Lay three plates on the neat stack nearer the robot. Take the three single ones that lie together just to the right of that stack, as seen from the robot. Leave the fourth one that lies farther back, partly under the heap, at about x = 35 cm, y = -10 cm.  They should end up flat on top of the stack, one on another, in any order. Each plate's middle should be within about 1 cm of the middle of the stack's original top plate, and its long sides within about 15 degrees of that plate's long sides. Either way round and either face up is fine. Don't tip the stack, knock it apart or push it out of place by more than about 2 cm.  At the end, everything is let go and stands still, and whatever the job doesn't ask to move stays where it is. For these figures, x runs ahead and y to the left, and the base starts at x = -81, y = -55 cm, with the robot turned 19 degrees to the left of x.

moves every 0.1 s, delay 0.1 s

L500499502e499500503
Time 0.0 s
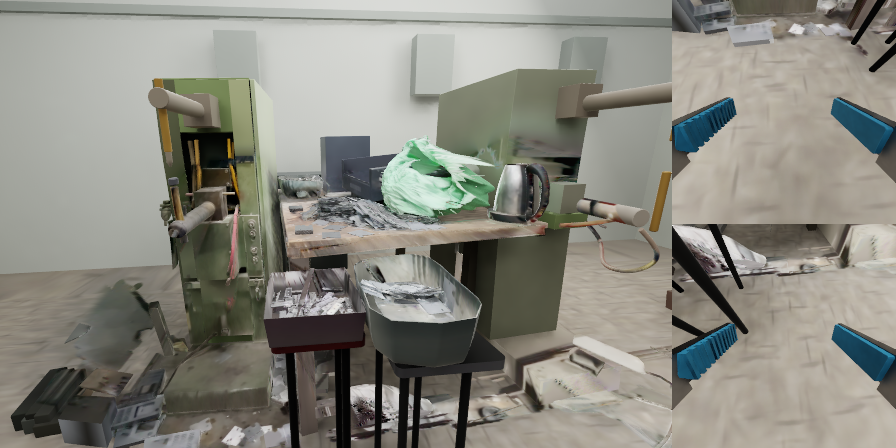C513 R605687381502568573600498499092e610644255 L395701360499569572600500502092e392647235 E500513

R503501500 L501494509499502501500e495499510
R503501500 L501490515498505503500e491498521
L502485522497507504500e488496529
L502481526496509504500e485493538
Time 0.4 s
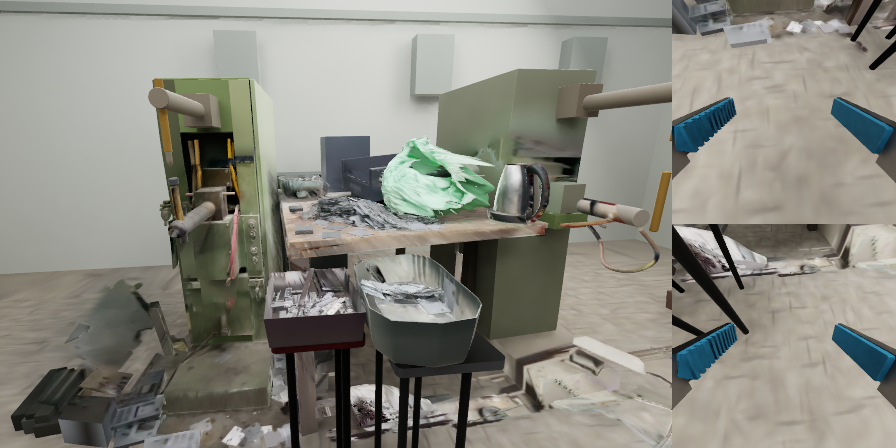C513 R605687381502568573600498499092e610644255 L396698365501572569600503496092e389646243 E500513

L502475528495511505500e482489545
L502469528493513506500e479484551
L500462527492516508500e478477555
L497455524492518509500e476470556
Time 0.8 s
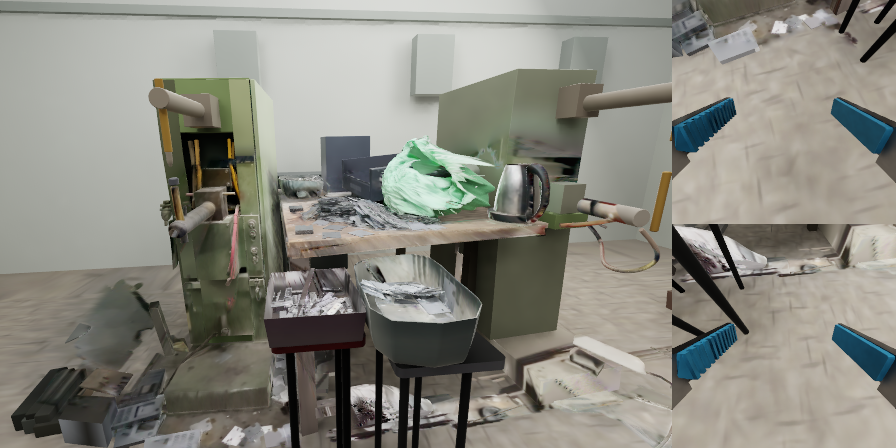C513 R605687381502568573600498499092e610644255 L397689374507579561597509478092e382641260 E500513

L495448518491519509500e475463555
L491442510491521510500e474456552
L486436502491523511500e474450548
L482431494490523511500e475444543
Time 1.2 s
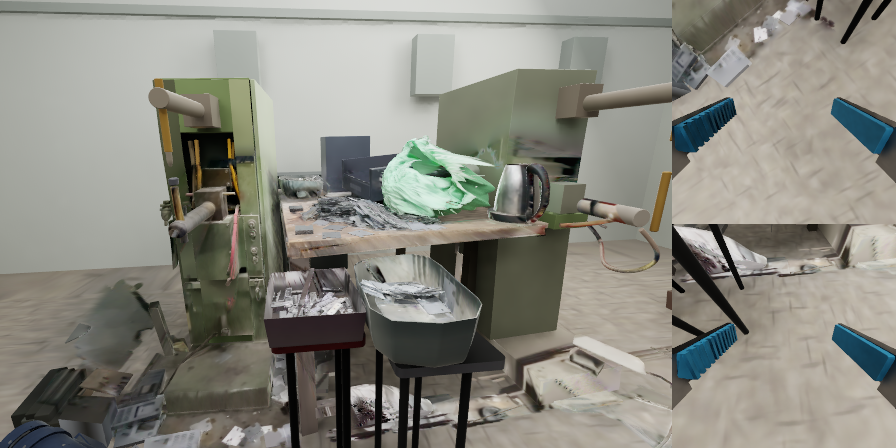C513 R605687381502568573600498499092e610644255 L394664379512590542580516442092e370622284 E500513

L478427486490523511500e475440537
L474425478490523511500e476438529
L472425471490522510500e477438521
L471427465490521509500e478440513
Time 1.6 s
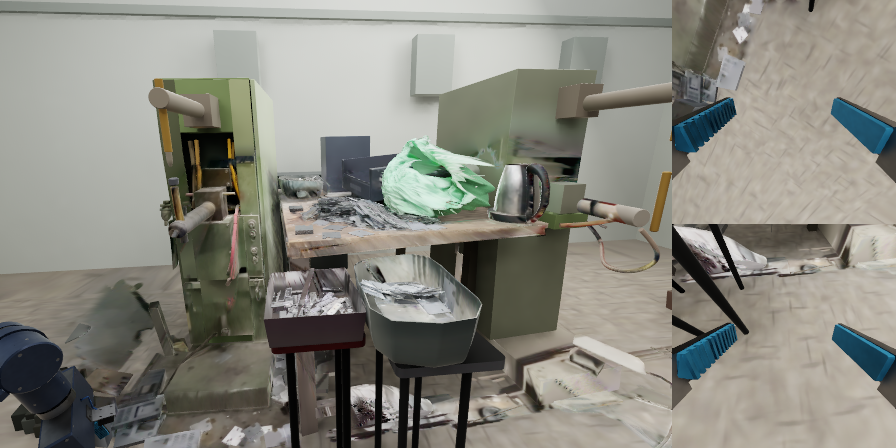C513 R605687381502568573600498499092e610644255 L386638370510597524554515417092e361600296 E500513

L470432462491519507500e480444506
L471436461492518506500e482450500
L474443462493516506500e485455497
L476451465494514505500e487462494
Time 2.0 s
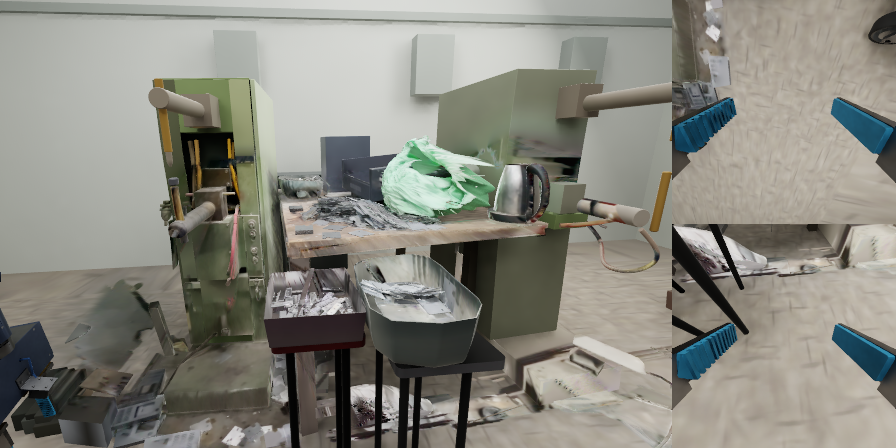C513 R605687381502568573600498499092e610644255 L373607351504600506523505403092e353576299 E500513

L480462470495511503500e489471493
L486472478497507502500e492480494
L491484488499504502500e495488496
L496494496e498495498
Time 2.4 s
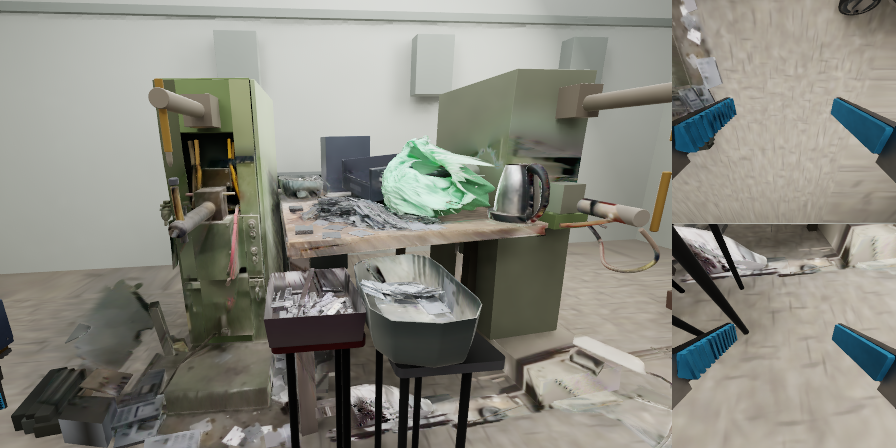C513 R605687381502568573600498499092e610644255 L367595342501600500510500401092e349566297 E500513

L498498500
hold
hold
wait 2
L499493500500500500478
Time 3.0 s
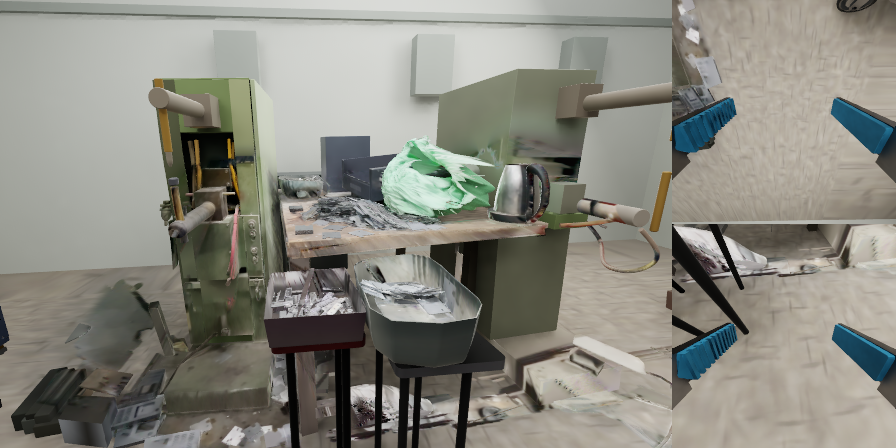C513 R605687381502568573600498499092e610644255 L367595341500600499510499400092e349564297 E500513

L500487500500500500478
L500486500500500500494e501488500
L499486500
R499498500 L499484500
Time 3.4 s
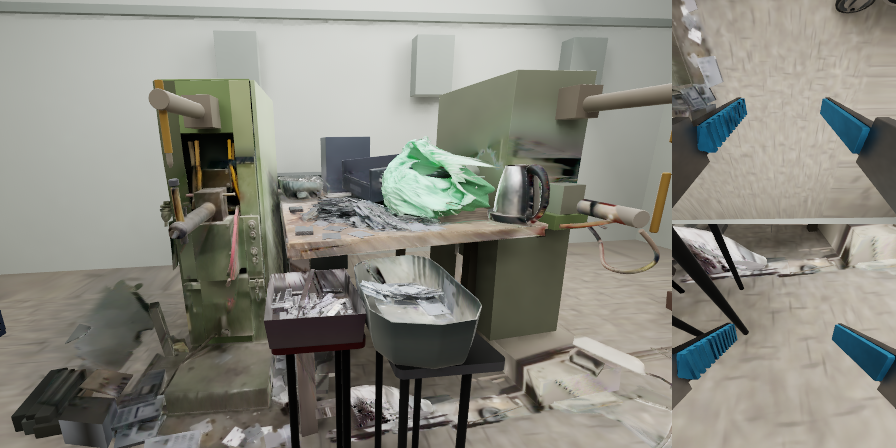C514 R605692384502568574600498499092e610649258 L366596343500600499510499400071e350567299 E500513

L500485500
L500487500
R500503500 L500487500
R500504499 L500485500
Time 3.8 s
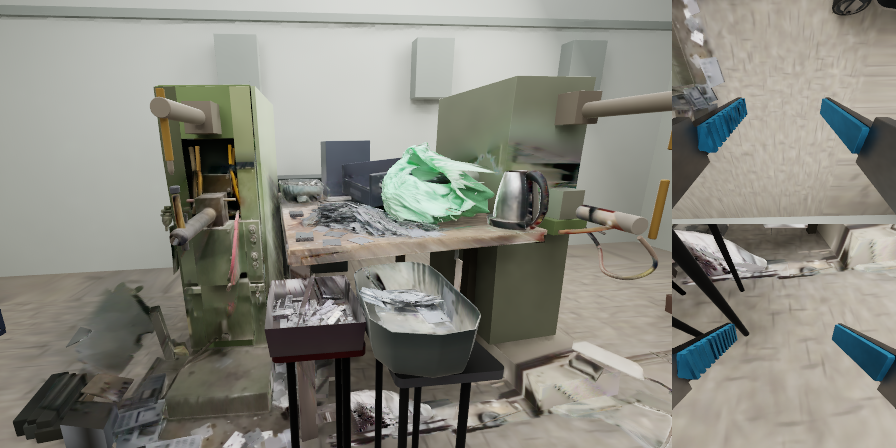C514 R605693381503567574600498498092e607646254 L366592343500600499508499400071e349564301 E500513

R500504499 L499484500
R500504500 L499485500
R499504500 L500485500
R500505500 L500484500
